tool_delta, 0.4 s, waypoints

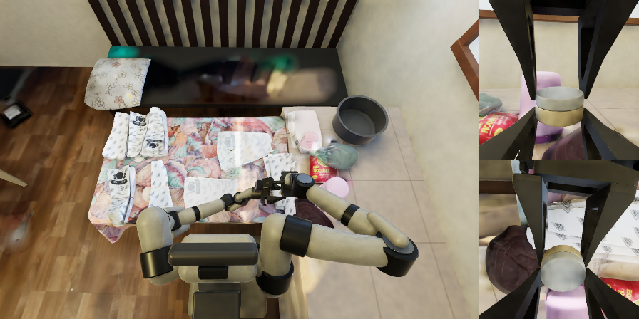R 212 964 304, 0 100 -1, -1 1 100, 38. L 206 995 304, 95 -31 -9, -9 -1 -100, 38. Camera 1143, 2 91 42, 100 -2 0

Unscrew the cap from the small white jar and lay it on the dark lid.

R500501500500500480494 L501500501500500500491
